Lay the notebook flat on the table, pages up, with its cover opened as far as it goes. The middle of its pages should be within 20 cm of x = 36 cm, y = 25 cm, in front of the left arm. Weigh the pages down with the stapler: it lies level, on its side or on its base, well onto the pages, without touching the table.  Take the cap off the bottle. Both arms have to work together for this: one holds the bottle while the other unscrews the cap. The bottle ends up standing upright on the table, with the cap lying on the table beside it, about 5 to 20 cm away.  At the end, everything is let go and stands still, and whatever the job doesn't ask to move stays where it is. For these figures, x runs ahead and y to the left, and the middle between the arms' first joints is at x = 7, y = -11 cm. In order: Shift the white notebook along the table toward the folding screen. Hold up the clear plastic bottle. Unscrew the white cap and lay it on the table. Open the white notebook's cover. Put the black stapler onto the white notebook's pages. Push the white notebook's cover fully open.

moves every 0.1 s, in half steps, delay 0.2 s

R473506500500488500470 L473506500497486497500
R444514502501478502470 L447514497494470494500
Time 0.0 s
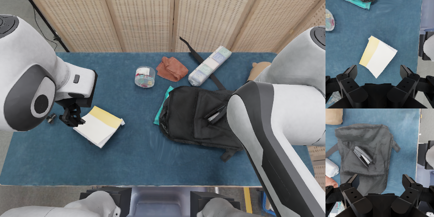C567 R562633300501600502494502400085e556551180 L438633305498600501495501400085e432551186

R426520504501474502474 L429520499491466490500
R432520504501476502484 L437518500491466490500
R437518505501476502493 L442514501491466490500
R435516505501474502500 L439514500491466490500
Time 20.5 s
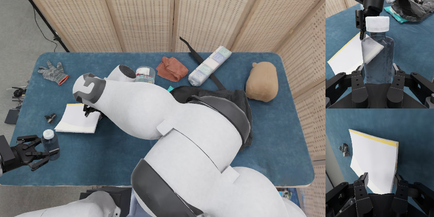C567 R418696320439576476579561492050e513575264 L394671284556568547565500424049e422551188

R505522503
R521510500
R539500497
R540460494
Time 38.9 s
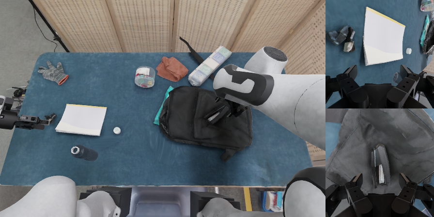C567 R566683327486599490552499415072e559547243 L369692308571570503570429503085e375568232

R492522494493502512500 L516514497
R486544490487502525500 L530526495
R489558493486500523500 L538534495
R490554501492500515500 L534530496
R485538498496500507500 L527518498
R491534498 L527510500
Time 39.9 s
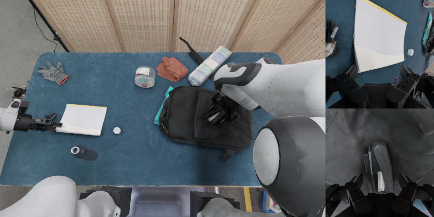C567 R563698324471594482552499414072e557553257 L379699308571570503570429502085e374568233

R500502500500500500460 L509466508
R500500500500500500460 L507454515
R500500500500500500460 L506446519
R500502500500500500460 L505448517
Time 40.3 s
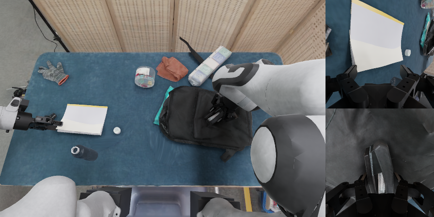C567 R562699324471594482552500414046e556554258 L381695309571570503570429502085e377566232

R500502500500500500460 L502482501e505494488
R500502500500500500460 L500516485e487508485
R500490500 L510536484
R500478500 L524534495
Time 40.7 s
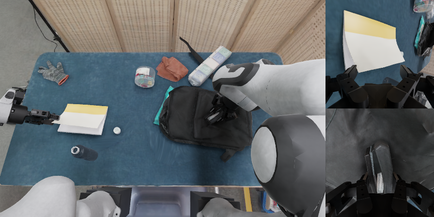C567 R562699324471594482552500414043e557553258 L382688312571571503570429503085e381562233

R500448500 L528522504
R499426498 L524518503
R501420496 L516518499
R501412496 L508490512
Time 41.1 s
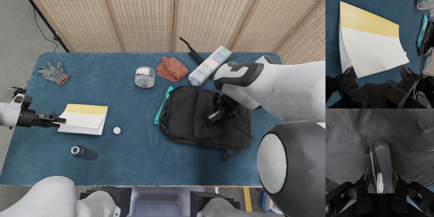C567 R562693324471594483552500414043e558551253 L386694311571570503570429502085e378565232

R503404495 L499462525
R501432498 L495440539
R501476498 L497440539
R503514497 L504454547
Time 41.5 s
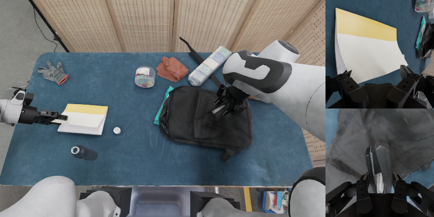C567 R562675324470594483552501414043e560546241 L387690315571570503570429502085e379564233

R502508501 L506458553
R499492502 L507466556e491510511
R498492501 L506474555e483516512
L504486553
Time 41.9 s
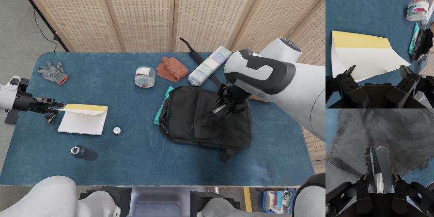C567 R562675324471594482552500414043e561546240 L388680325571571503571429502085e381562236

L502488556
L504490555
L501494546
L499500532
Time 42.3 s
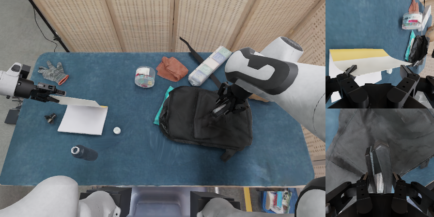C567 R562674324471594482552500414043e561546239 L389676337571570504570429502085e378566239

L498502515
L500502513
L500502515
L499502519
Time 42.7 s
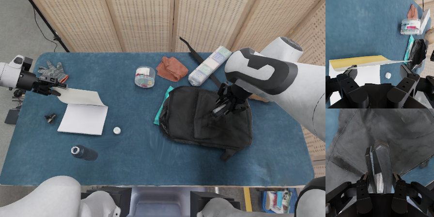C567 R562674324471594482552500414043e561546239 L390675344571570504570429503085e377569244

L499502517
L497500511
L497500511
L500502513
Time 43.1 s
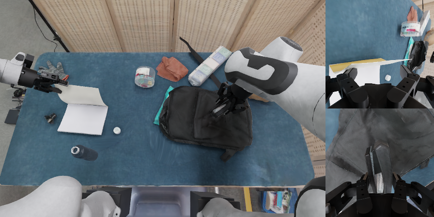C567 R562674324471594482552500414043e561546239 L390675348571570504570429503085e376571246

L501502510
L499502504
hold
L497502497
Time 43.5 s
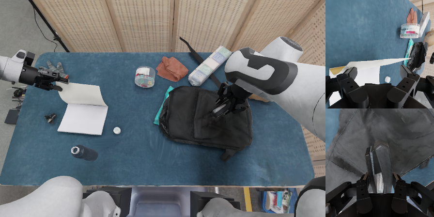C567 R562674324471594482552500414043e561546239 L390675350571570504570429503085e375572247

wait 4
R473490500
R445482498500504500490
R427474495
R431476492501504502490
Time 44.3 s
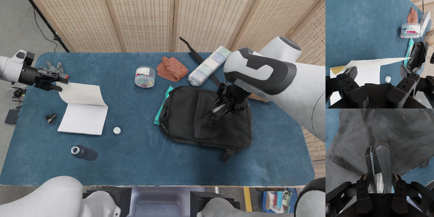C567 R559673324471594482551500414043e561545239 L390675349571570503570429503085e375572247

R438478494501506502490
R438478494
R434478495500504500490
R436480494
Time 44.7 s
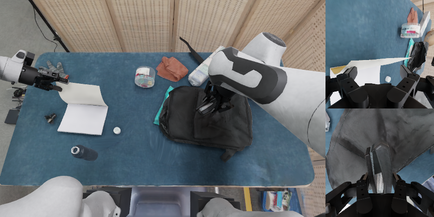C567 R545669323470594483549500413043e560544234 L390675349571570503570429503085e375572247

R436482494501504502490
R434482495501506502490
R434486495500506500490
R431490494500506500490
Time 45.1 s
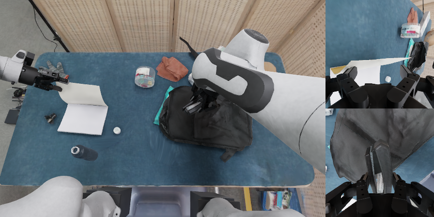C567 R531665323470594484546499411043e558544231 L390675349571570503570429503085e375572247

R430492496501506502490
R432494496501506502490
R434496497500508500490
R430500496500508500490
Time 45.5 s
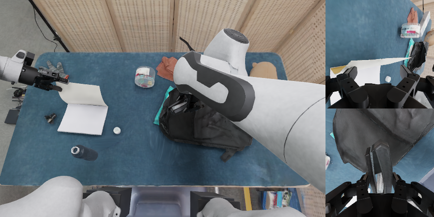C567 R517663322469594485543499410043e556544230 L390675349571570503570429503085e375572247

R430500498501508502490
R432500498501506502490
R432502498500506500490
R430504496500508500490
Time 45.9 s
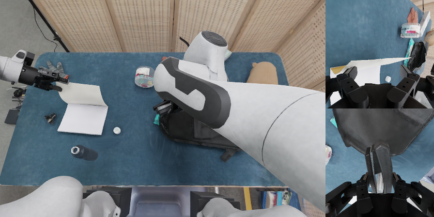C567 R503662321469594487538499407043e554544231 L390675349571570503570429503085e375572247

R430508498501508502490
R435508499501508502490
R435512499500508500490
R432514498500506500490
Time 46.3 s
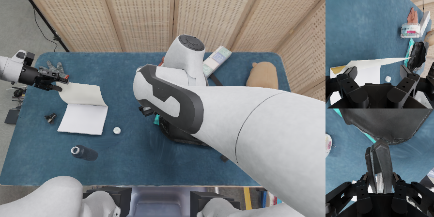C567 R489663320468594488533500406043e550545233 L390675349571570503570429503085e375572247

R432520496500506500490
R435522499501508502490
R437524498501508502490
R437526498501508502490
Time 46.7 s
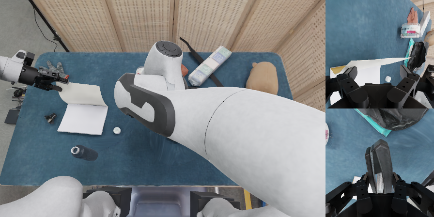C567 R475667319468594490528499404043e545546238 L390675349571570503570429503085e375572247

R439528498500508500490
R437530498500506500490
R439530498500506500490
R439528500501508502490
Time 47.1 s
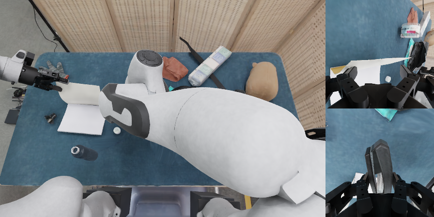C567 R462673318467594492523500403043e538549243 L390675349571570503570429503085e375572247

R439528500501508502490
R437528498500506500490
R435526499500506500490
R437524500500506500490
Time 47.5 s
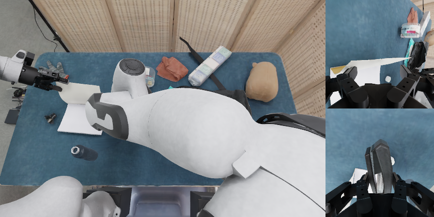C567 R448680317466594494518500402043e530554249 L390675349571570503570429503085e375572247

R439522500500506500490
R437520498500506500490
R433518499
R435518499500504500490
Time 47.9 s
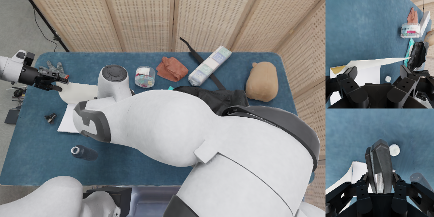C567 R436684317466594495514499401043e524559253 L390675349571570503570429503085e375572247

R435518501500506500490
R435516501
R432514498500504500490
R433514499500506500490
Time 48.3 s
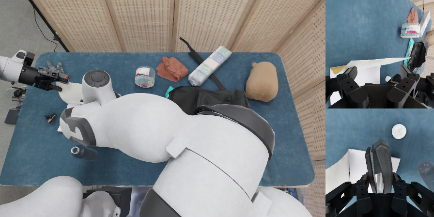C567 R422688316466594496511500401043e516566255 L390675349571570503570429503085e375572247

R435518501
R441520499500504500490
R465512502
R482518503
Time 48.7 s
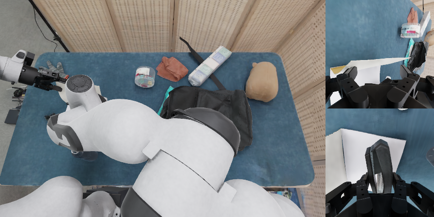C567 R409692315466594497508500400043e508573256 L390675349571570503570429503085e375572247

R489524503
R485532500
R487518500
R496510501
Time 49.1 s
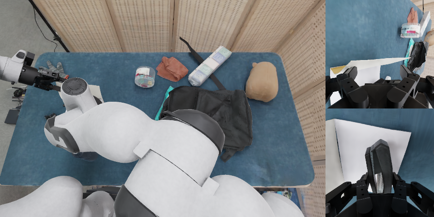C567 R404697315466594497507500400043e505577257 L390675349571570503570429503085e375572247

R501510502
R502516501
R498516501
R498510501
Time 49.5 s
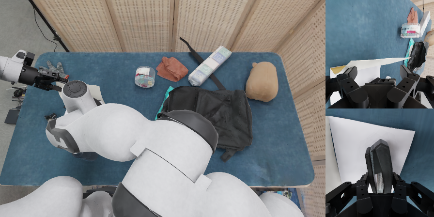C567 R404700315466594497507500400043e503580258 L390675349571570503570429503085e375572247

R499512502
R499512502
R498508501
hold
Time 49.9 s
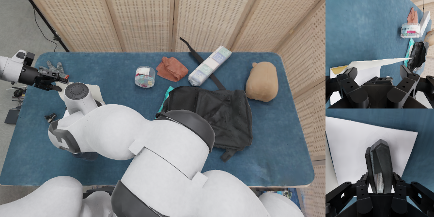C567 R403703315466594497507500400043e502582259 L390675349571570503570429503085e375572247

hold
hold
hold
R500498500500502500525
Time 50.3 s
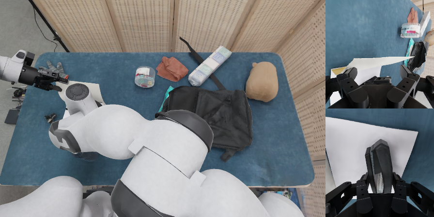C567 R403704315466594497507500400043e502583259 L390675349571570503570429503085e375572247

R500498500500502500525
R502498499500500500525
R502500499500500500518
R504472499500500500509 L504508520
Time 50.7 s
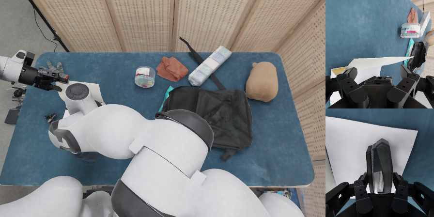C567 R403704315466594498507500400054e502582259 L390675349571570503570429503085e375572247

R504440501 L506518540
R506440498 L506518542
R522450497 L505520536
R534460500 L499516530
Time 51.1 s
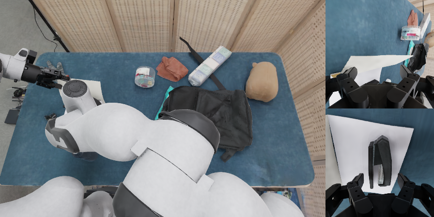C567 R403696316465594498507500400068e504578258 L391677354571570503570429503085e375574250

R542442500 L501518537
R546436501 L503524539
R549448498 L502526535
R552454499 L499526530
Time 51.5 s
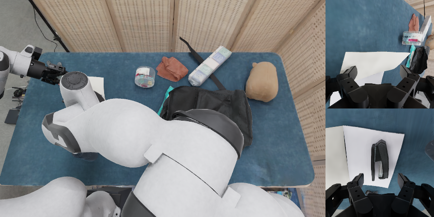C567 R410685316465594498507500400068e510569254 L392681361571570503570429503085e373579255

R533468498 L500518521
R537470497 L499528525
R548474500 L500540534
R540480500 L500534527
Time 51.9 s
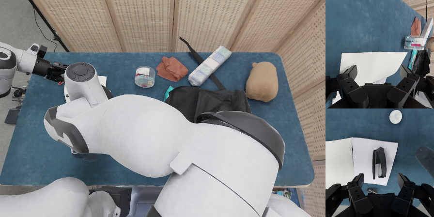C567 R418676316466594498507500400068e518561251 L393685366571570503570429503085e372585261

R542476500 L501536523
R543484497 L496538520
R568480502 L498548521
R571474506 L503548518
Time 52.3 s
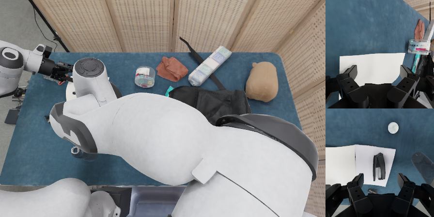C567 R427671316466594498507500400068e524557248 L393692371571570503570429503085e372591265

R563480502 L499530511
R561484500 L494518506e492522502
R565482501 L499514502e492518500
R568478502 L501508502
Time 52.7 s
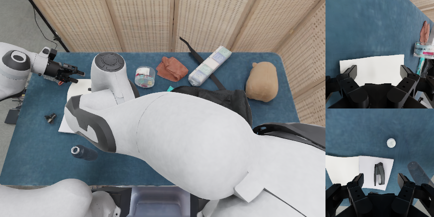C567 R441667317466594498507500400068e532552244 L393699374571571503570429503085e371597269

R538486501 L489474493
R510498499 L479444486
R491504497 L482448482
R496502501 L484454482
